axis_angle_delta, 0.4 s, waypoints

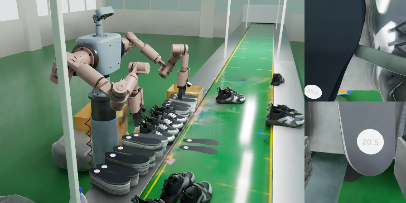R 303 -145 159, 7 7 -100, 8 -100 -6, 50. L 429 337 180, -5 0 -100, 0 -100 0, 81. Camera 948 -1676 890, -32 88 -34, 94 34 0

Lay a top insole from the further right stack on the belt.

right position: 0.1 -7.5 -1.8; rotation: -0.50 -0.27 -0.82 6.0; gripper: 6.2
left position: 0.0 0.0 0.0; rotation: -0.10 0.52 -0.85 0.1; gripper: 8.2
